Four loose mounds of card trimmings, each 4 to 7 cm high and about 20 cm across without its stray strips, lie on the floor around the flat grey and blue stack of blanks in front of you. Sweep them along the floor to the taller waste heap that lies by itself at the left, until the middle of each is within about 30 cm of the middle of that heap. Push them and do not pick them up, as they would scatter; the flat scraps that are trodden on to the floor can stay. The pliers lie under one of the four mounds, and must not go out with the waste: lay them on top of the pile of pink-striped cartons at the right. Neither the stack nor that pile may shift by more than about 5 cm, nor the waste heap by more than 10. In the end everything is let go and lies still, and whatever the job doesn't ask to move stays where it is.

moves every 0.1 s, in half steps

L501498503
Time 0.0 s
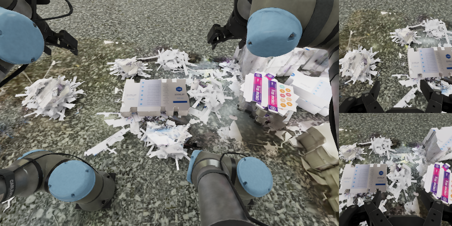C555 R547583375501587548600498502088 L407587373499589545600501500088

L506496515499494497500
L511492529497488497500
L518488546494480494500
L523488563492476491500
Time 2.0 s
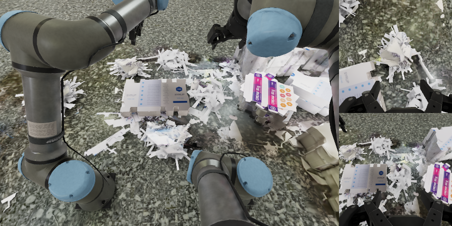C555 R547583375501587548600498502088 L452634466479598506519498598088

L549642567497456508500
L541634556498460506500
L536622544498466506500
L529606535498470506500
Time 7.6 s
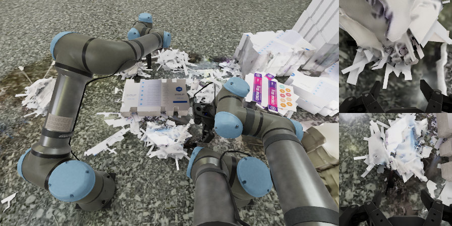C555 R532669337472596499497500600088 L462686479494600499484501599088

L489526501503500486500
L494514500501500490500
R502510501501500496500 L484504499
R504522499501500492500 L473496498
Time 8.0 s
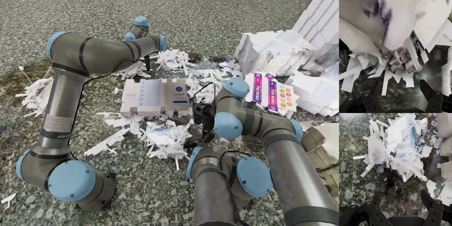C555 R532670337474596499497500600088 L460690479500600499484501599088

R505530497499502489500 L465494497
R503532497499502489500 L465494497
R503530497499500489500 L465494497
R503530497499500489500 L465494497
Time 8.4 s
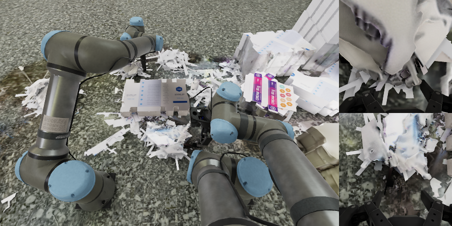C555 R533675337481598500497500600088 L454689478500600499484501599088

R506530496499500489500 L465494497
R506530496499500489500 L468496496
R501528496499500489500 L468494496
R497526497499500489500 L468494496
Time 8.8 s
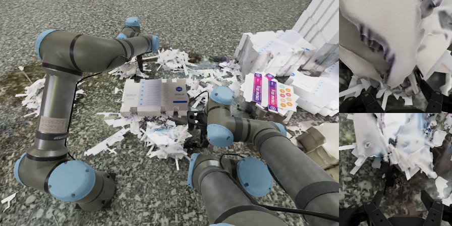C555 R534680336488599500498500600088 L448689477500600499484501599088

R492524497499502489500 L465494497
R494524498499500489500 L465496497
R494524498499500489500 L465494497
R495526496499500489500 L465494497
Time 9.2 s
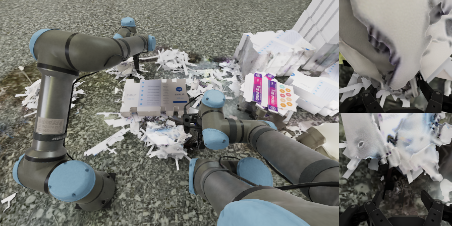C555 R533685336495600500498500600088 L442689476500600499484501599088

R493526496501502490500 L467494498
R495524496501502490500 L470496496
R484514497500500494500 L468496496
R475506498 L466494495
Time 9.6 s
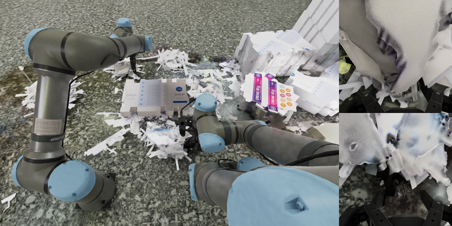C555 R531688335500600500498500600088 L437689475500600499484501599088

R466500501 L465494497
R466500501 L465494497
R466498501 L465496497
R466498499 L465494497
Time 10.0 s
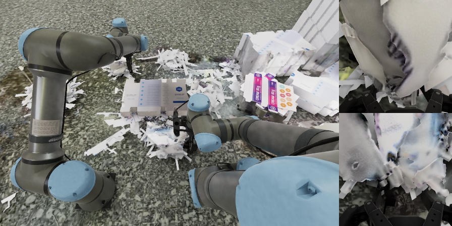C555 R525688335500600500498500600088 L431689474500600499484501599088

R466500501 L467494498
R466500499 L468494496
R468500502 L468496496
R466498499 L466496495
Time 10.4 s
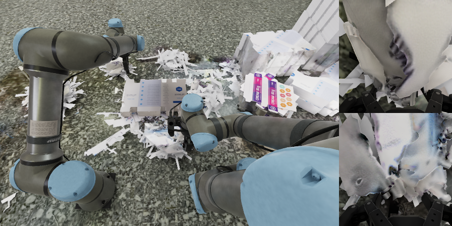C555 R519688335500600500498500600088 L425689473500600499484501599088

R466500501 L465496497
R465500499 L465494497
R466500501 L465494497
R466500499 L465494497
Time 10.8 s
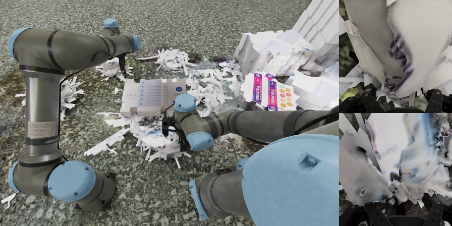C555 R513688335500600500498500600088 L419689472500600499484501599088

R466500501 L466496495
R466500499 L468496496
R466500501 L466496495
R466500499 L465494497
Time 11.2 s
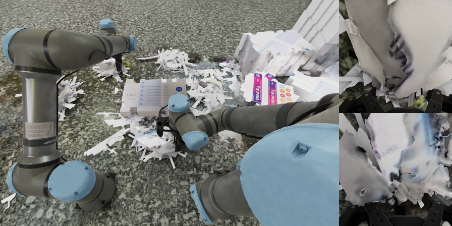C555 R507688335500600500498500600088 L414689471500600499484501599088

R466500499 L465494497
R466498499 L465494497
R466500501 L466496495
R464500501 L464496494
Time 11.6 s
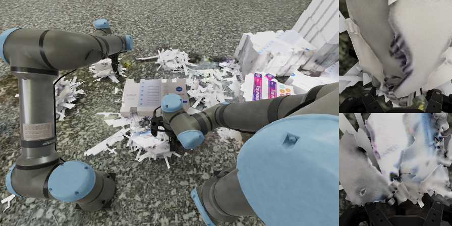C555 R502688335500600500498500600088 L408689470500600499484501599088

R466500499 L466496495
R466500499 L465494497
R469500498 L467494498
R467500498 L466494495
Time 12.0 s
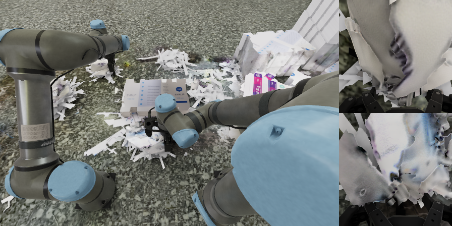C555 R496688335500600500498500600088 L402689469500600499484501599088

R466500499 L466496495
R465500499 L466496495
R465500499 L465496497
R465500499 L465496497
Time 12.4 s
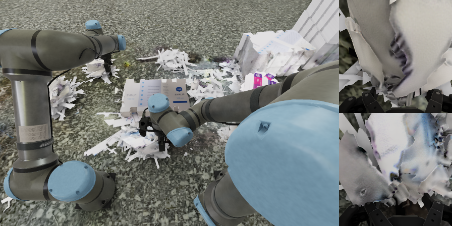C555 R490688335500600500498500600088 L396689468500600499484501599088

R467502498 L464496494
R469502498 L466496495
R469500498 L466494495
R466500499 L467494498
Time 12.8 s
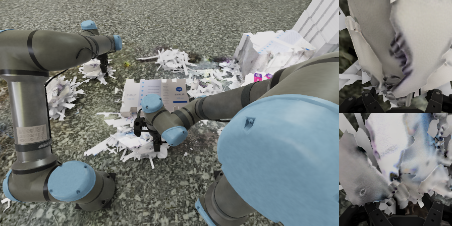C555 R484688335500600500498500600088 L391689467500600499484501599088

R465500499 L465494497
R465502499 L465494497
R467502498 L466496495
R467500498 L466496495
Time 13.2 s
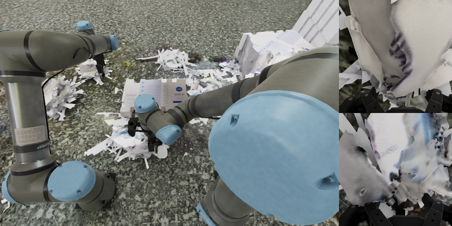C555 R478688335500600500498500600088 L385689466500600499484501599088

R467500498 L465496497
R467500498 L465496497
R467502498 L467496498
R467500498 L466498495
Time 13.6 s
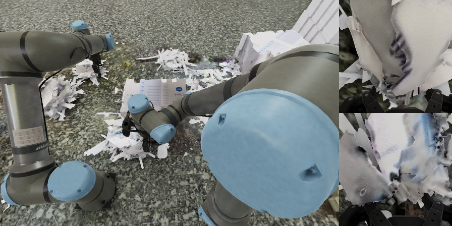C555 R472688335500600500498500600088 L379689466500600499484501599088

R467502498 L466500495
R467502498 L464500494
R465502497 L466502495
R465500497 L464500494
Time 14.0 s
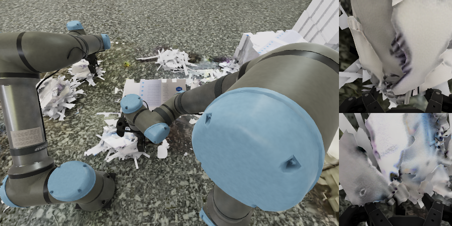C555 R466688334500600500498500600088 L373689465500600499484501599088

R465500497 L466502495
R469500498 L466500495
R468502496500504500500 L466500495
R468502496 L466500493
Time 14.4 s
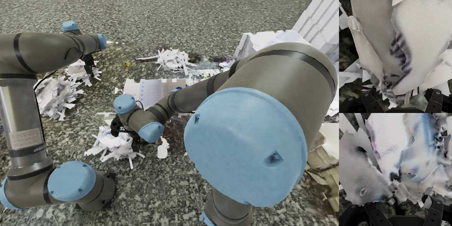C555 R460688334500600500499500600088 L367689464500600499484501599088

R466502493500506500500 L466500495
R466500495498506499500 L466502495
R466500493498506499500 L464502494
R466502493500504500500 L465502492
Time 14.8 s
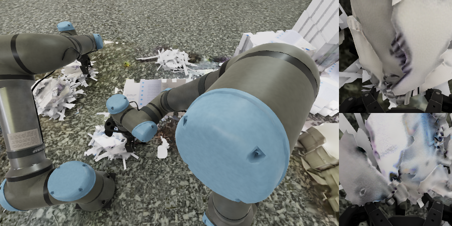C555 R454688333500600500503500600088 L362689463500600499484501599088

R468502494500504500500 L464500494
R468502494 L468500496
R468500496500506500500 L482488498
R466502493500506500500 L496478499
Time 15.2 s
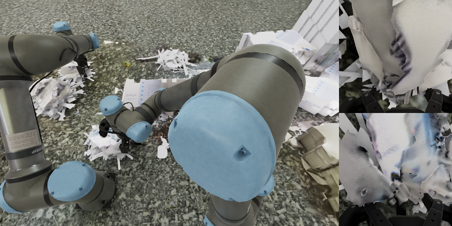C555 R449688332500600500506500600088 L357688462500600499484501599088

R466502493500508500500 L506468502
R466502493499508497500 L507462504
R466500493498508499500 L507462504
R466500495500506500500 L508462503
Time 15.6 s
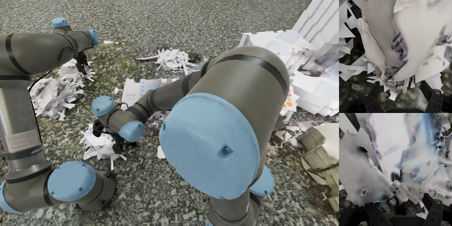C555 R443688332500600500511500599088 L359683462500600499484501599088

R468502494500506500500 L508462503
R468502494500506500500 L508462503
R470502496 L505462504
R469502498500504500500 L503462503
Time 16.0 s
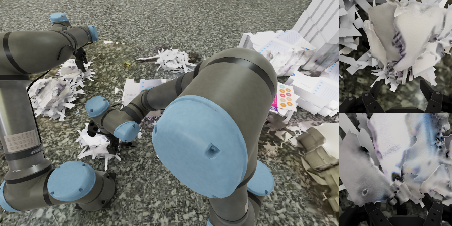C555 R437688331500600500514500599088 L360677462500600499484501599088

R466502499 L499462502
R466502501 L499462502
R466502501 L499460502
R468502502498502499500 L499460502
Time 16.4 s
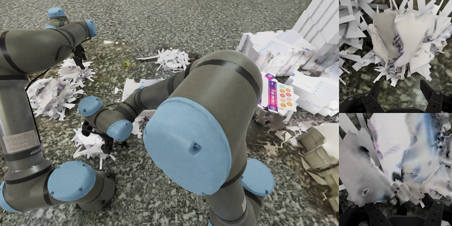C555 R431688332500600500515500599088 L360671462500600499484501599088

R468502500 L499460502
R468502500 L499462502
R468502500 L500462500
R468502502 L500462500
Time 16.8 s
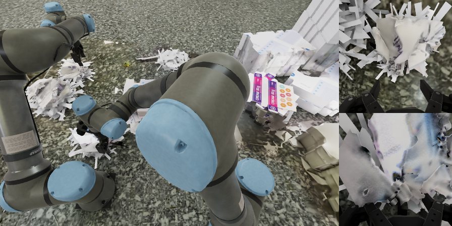C555 R425688332500600500516500599088 L360665462500600499484501599088

R467502504 L500462500
R467502504 L498462499502502501500
R467502504 L498460499
R468502502 L498460499
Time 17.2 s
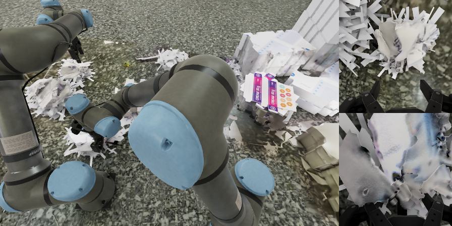C555 R419688333500600500516500599088 L360659462500600499484501599088

R466502501 L498460499
R468502502500502500500 L498462499500502500500
R468502502 L494466492500504500500
R470502503 L490470484500506500500
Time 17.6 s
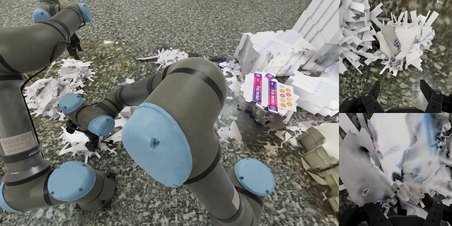C555 R414688334500600500517500599088 L360654461500600499486501599088

R467502504 L488472479502506501500
R467502504 L489474477502506501500
R467502504 L490474478500506500500
R468502502 L488474479500506500500
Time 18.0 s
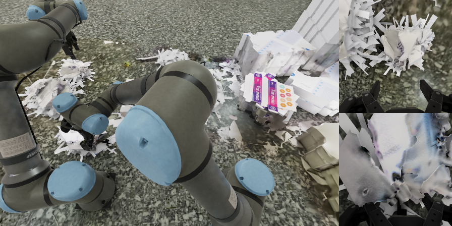C555 R408688335500600500517500599088 L358650457500600499490501599088

R468504502 L488472479500508500500
R468504502 L490472480502506501500
R468504502 L489478475500506500500
R468502502 L488484473500506500500
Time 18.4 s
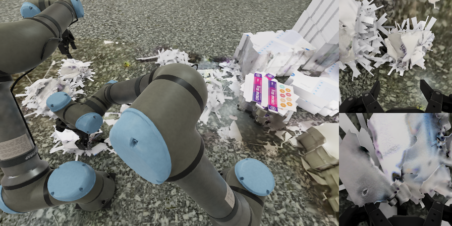C555 R402688336500600500517500599088 L357646454500600500494500600088

R468502502 L485486470500508500500
R467502504 L487486470500506500500
R467502504 L485486470502506501500
R468502502 L487486470502506501500
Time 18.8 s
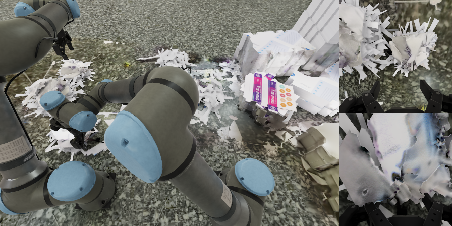C555 R396688337500600500517500599088 L355644448500600500498500600088

R468504502 L485486470502506501500
R468504502 L486486472500506500500
R468504502 L486486472500506500500
R468502500 L486486472500506500500
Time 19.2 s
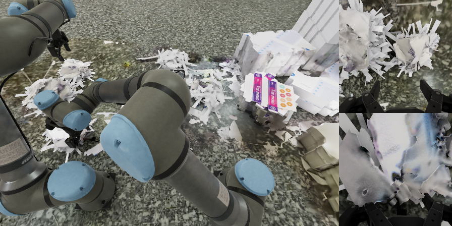C555 R390688338500600500517500599088 L353642443500600500502500600088

R468504502 L487486470500506500500
R468504502 L485486470500506500500
R468504502 L487486468499506502500
R468502502 L485486468499506502500
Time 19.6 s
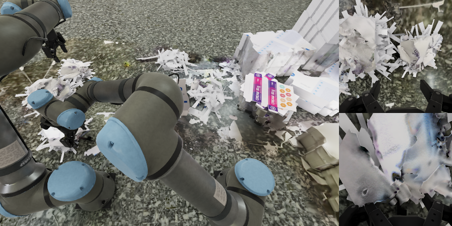C555 R384688339500600500517500599088 L350640438500600499506501600088

R468502502 L487486468500506500500
R470504503 L486486472500506500500
R468504502 L487488470500506500500
R468504502 L487488470502506501500
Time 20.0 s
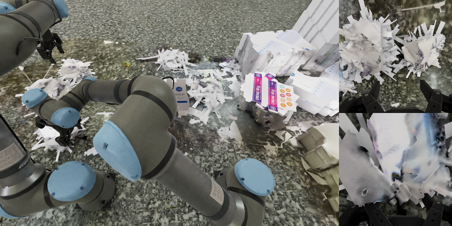C555 R379688340500600500517500599088 L348639433500600499510501599088

R468502502 L485488468502506501500
R468504502 L487486470502506501500
R468504502 L487486470500508500500
R468504502 L487486470500508500500
